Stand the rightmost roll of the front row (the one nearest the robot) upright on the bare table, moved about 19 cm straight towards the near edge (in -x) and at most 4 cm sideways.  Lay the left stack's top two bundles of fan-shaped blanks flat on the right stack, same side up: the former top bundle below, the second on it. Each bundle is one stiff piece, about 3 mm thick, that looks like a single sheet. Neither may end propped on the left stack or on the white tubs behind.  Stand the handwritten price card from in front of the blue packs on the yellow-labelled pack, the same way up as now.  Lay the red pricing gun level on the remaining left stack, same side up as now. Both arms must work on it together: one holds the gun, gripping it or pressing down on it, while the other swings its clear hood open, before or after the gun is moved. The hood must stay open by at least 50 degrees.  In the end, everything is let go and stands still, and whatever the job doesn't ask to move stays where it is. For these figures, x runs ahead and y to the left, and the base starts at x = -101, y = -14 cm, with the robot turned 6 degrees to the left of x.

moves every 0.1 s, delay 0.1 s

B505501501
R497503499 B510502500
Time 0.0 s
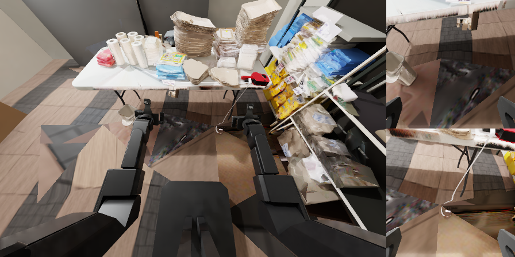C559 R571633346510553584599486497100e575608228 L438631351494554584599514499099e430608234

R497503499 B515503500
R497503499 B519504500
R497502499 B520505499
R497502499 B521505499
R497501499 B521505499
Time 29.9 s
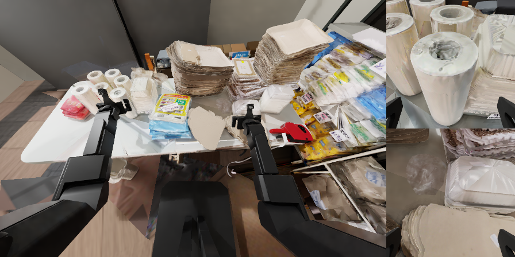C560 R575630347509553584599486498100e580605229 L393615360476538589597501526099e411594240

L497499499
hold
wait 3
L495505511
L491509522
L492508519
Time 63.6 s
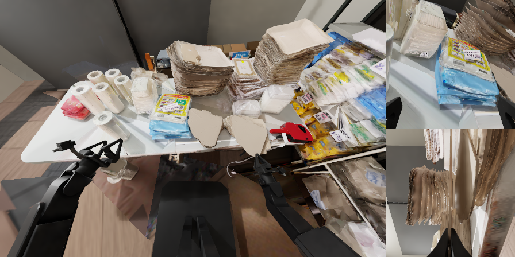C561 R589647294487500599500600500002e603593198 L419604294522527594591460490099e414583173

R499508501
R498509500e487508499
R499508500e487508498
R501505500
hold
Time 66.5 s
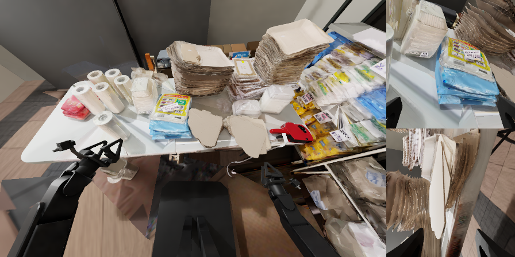C561 R598649281499524597521595477053e605584181 L419604294522527594591460490099e414583173

R511470506492502486500
R510471506491502487500
R511471508491502487500
R511471509491501487500
R511474511491502487500
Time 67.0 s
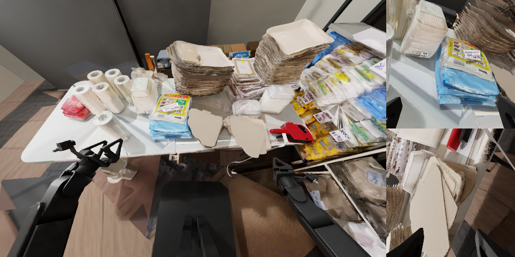C561 R606640283516543589540579454053e613575178 L419604294522527594591460490099e414583173

R512476511491502487500
R513479515491503488532
R516478520492504487532e509504520
R518479526492504488518e507509527
R519484525491505489500
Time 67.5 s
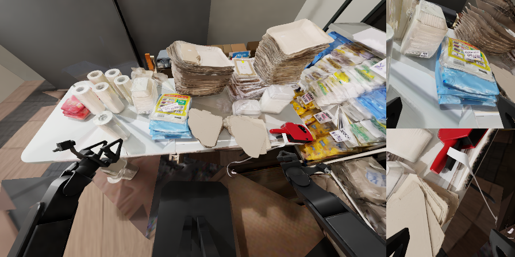C561 R616635286536557574551554433083e619574185 L419604294522527594591460490099e414583173

R523487529492506488500
R522493530491506489500
R514498520494503493500
R519502517493504493500
R526507514488507490500
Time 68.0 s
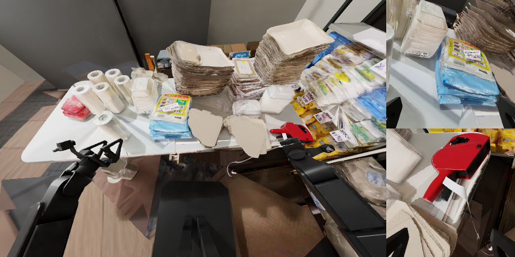C561 R627630297554559560549536421084e621580203 L419604294522527594591460490099e414583173

R520502519493505492500
R523499521493506492500
R527507513488508491500
R520504516492506493500
R518505512494509494500
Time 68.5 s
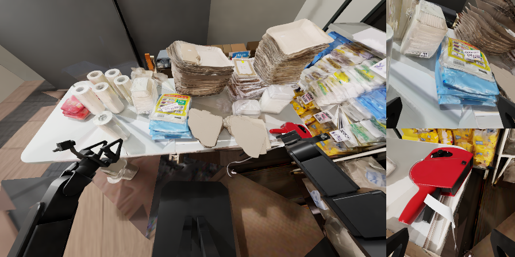C561 R638630308569559542541516410084e621583221 L419604294522527594591460490099e414583173

R517513505492513494500
R509514505494510497500
R502515504495510499500
R505515498495512497500
R502516501496512499500
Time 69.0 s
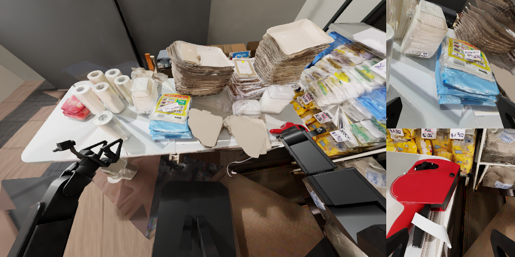C561 R643634309579556524525506403084e617586233 L419604294522527594591460490099e414583173

R501511499497507500500
R505507498498506499500
R505508497498508499500
R500511499498509500500
R499511499498509500500
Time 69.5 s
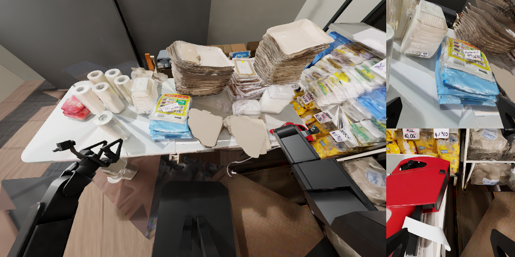C561 R643638310582556511512503401084e610590239 L419604294522527594591460490099e414583173

R501511497498508500500
R502508497498505500500
R502504497
R502502498
R501501498
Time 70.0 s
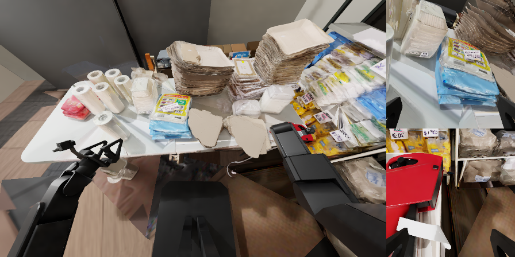C561 R643641310583556504504501400084e605593243 L419604294522527594591460490099e414583173

R501501498
R501501499
hold
B506500500
B511499500
B516497500
B519496500
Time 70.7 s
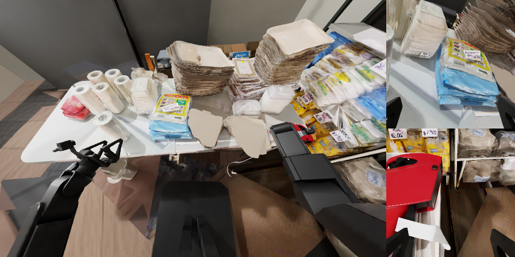C561 R643641310583556503503500400084e605593244 L419604295522527594591460490099e414583173

B521495500
B521495499
B521494500
B520494500
B520494500
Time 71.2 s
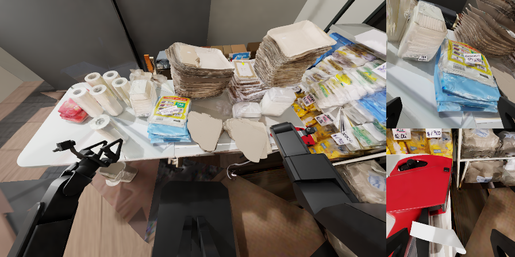C560 R644639310583556503503500400084e606591244 L420602295522527594591460490099e415581173

B520494500
B520494500
B520494500
B521494500
B521494500
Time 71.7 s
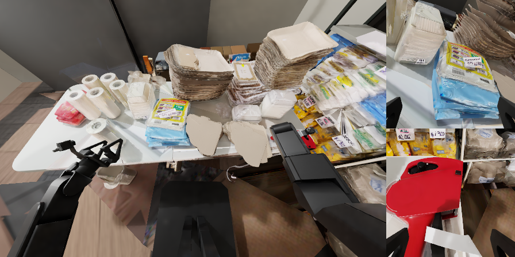C560 R644643315583556503503500400084e606594249 L420606300522527594591460490099e415584178

B521494500
B521494500
B515496500
B510497500
B506498500
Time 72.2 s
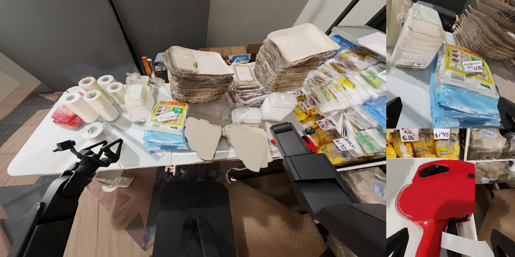C560 R641642309583556503503500400084e603594242 L417605295523527594591460490099e411584173

hold
hold
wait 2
R499513504500497500500
R497525509500495501500
R497521504498497501500
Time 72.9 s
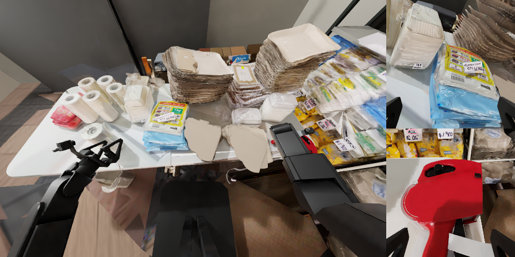C560 R642642309583556505505502400084e603591242 L418603294523527594591460489099e412581173

R500519501
R504518503
R503516500
R503514498
R504512500
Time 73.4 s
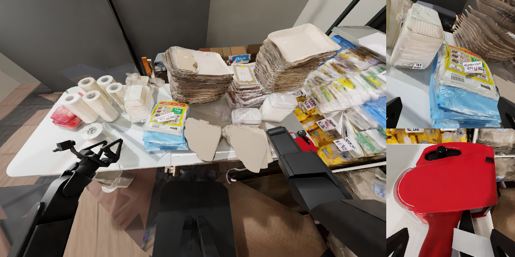C560 R643651310582557506507501400084e601592245 L418603294523527594591460489099e412581173

R504510500
R501509500
R500508500
R499508500
R500507500
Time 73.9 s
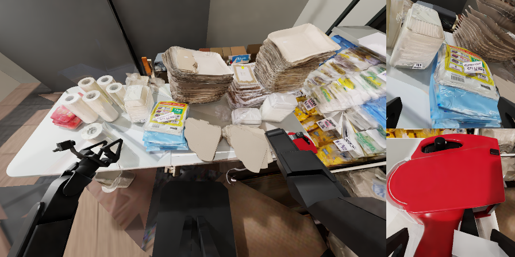C560 R644656310582556506507501400084e600592246 L418603294523527594591460489099e412581173

R500504500
hold
R500500504500499499492
R500500506500499499492
R499500505500500500460
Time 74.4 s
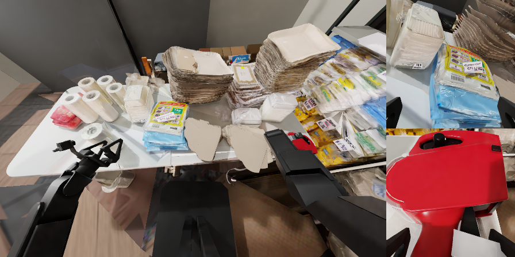C560 R645657310583556506506500400078e600592247 L418603294523527594591460489099e412581173

R498500503500499500460
R498501501500499500460
R499500500499499500460
R499501500499499500460
R500500500500499500460
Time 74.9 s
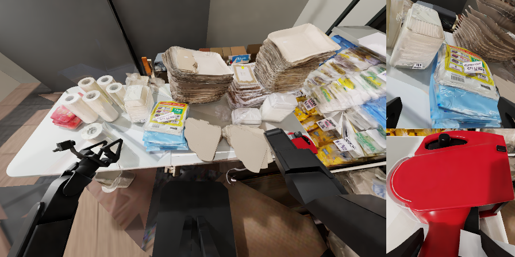C560 R644657312583556506507501400053e600591248 L418603294523527594591460489099e412581173

hold
hold
hold
hold
R499485497 L506501500499502498460
R499471493 L512502500497504495460
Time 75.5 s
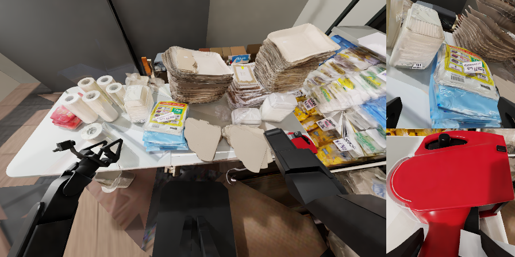C560 R644656311582557505507500400053e600591248 L418603294523527593591459489092e412581173

R503460494502499498490 L514501500497505494472
R509464502504499497490 L512500501498504497492
R505462506506496497490 L512499501498504497500
R497460499504495498490 L515498502498505495500
R496457494503493498490 L517498502498506494500
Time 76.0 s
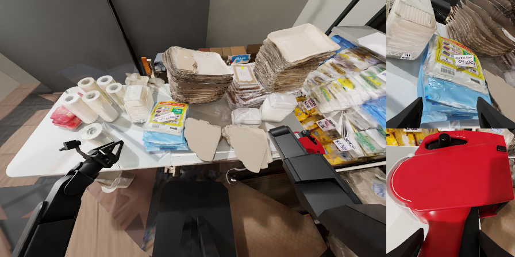C560 R641644307581558506509498400053e605590240 L423605293530530590586450488056e411581173

R500469499503495498490 L511497503499505497500
R493472500504489497490 L514497503498506496500
R482474494503483498490 L520498503497507493500
R477475488502478498490 L524499503496508492500
R477477489503478498490 L524499502496509491500
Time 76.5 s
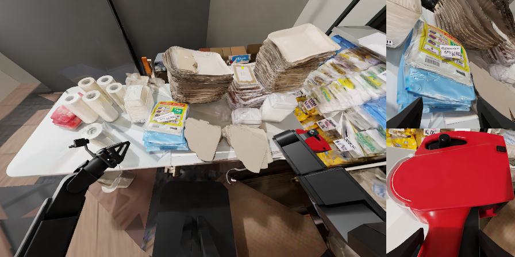C560 R634634302579558522528498404053e613586230 L431606293542532585578440484056e409582175

R476476493504479498490e519483475 L524498503496509492500
R474477494503479499490e518483479 L523500503496508492500
R473478494503479499490 L523500502496508491500
R474477494503479498490 L522501502495509492500
R472478495504480498490 L521503503495508492500
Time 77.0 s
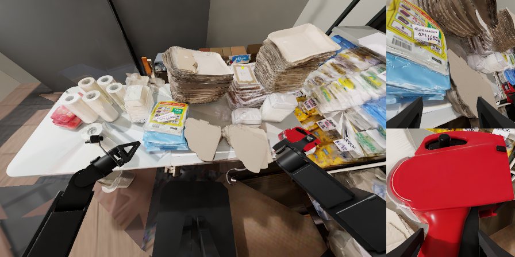C560 R620629296565559549561499420053e622578218 L443606292558531575564425481056e407583180

R469479496504479498490 L521503504495508491500
R466481498503479499490 L520507503494508492500
R466481500503480499490 L518508503495507493500
R479485502503488499490 L510505503497504495500
R478487504503489499490 L509506503496504495500
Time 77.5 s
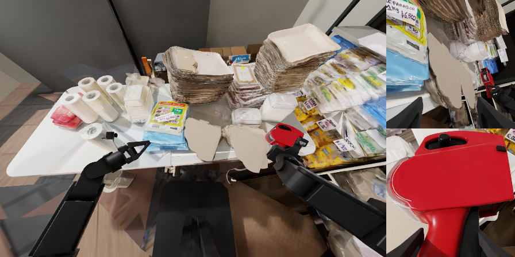C560 R602625292543559568585499447053e629569217 L453607293572526564549415480056e406586186

R472485508504486499490 L513507503495506494500
R473484509504487500490e503497508 L512506504497505495500
R473485509504487500490e500500508 L510506504497504495500
R469489508504487500490 L512508503495505494500
R465492507503486501490 L513507504496505494500
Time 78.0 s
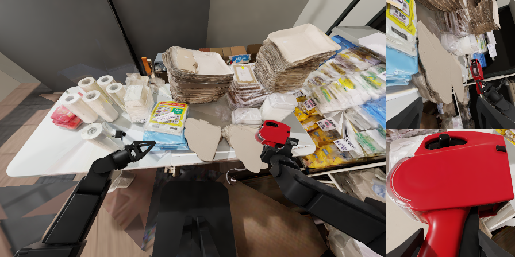C560 R590623293530558576593498465053e630569221 L459609293579523557539410482056e406588190

R467488511504487501490 L513507505496505494500
R467485513505486500490 L514508505495505494500
R467487511505487500490 L513508505496505494500
R467488509504487501490 L513507505496504493500
R464489510504486501490 L514510505495504493500
